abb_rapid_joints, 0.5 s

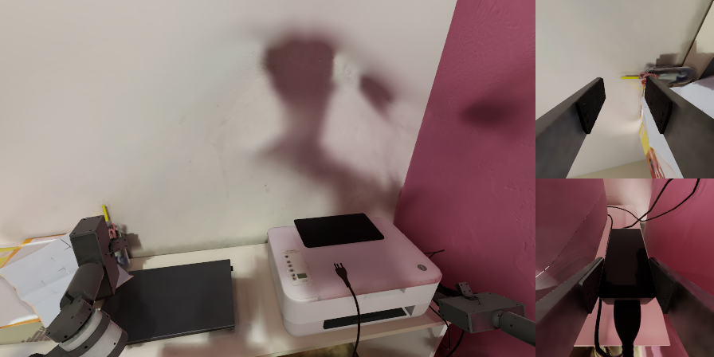R joints 120 -49 48 75 30 -21 -155, 665 -505 39, 85 16 -50, 17 -98 -2, 44. L joints -106 -80 135 -109 54 79 26, 669 410 243, 91 37 -17, -16 -7 -99, 42. Torso joints 503. Base. Camera 142 0 656, 90 0 -43, 0 -100 1
T_ROB_R: MoveAbsJ [119.9,-48.9,47.7,75.1,29.7,-21.4,-155.3], vmax, fine, tool0;
T_ROB_R: g_MoveTo 43.7;
T_ROB_L: MoveAbsJ [-106.2,-80.3,135.1,-109.2,54.2,78.6,25.9], vmax, fine, tool0;
T_ROB_L: g_MoveTo 41.7;
Set_torso [503.4];
Set_base [0.0,0.0,0.0];

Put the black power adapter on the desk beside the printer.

T_ROB_R: MoveAbsJ [119.8,-49.1,45.4,72.0,27.3,-17.2,-153.0], vmax, fine, tool0;
T_ROB_R: g_MoveTo 60.2;
T_ROB_L: g_MoveTo 39.7;
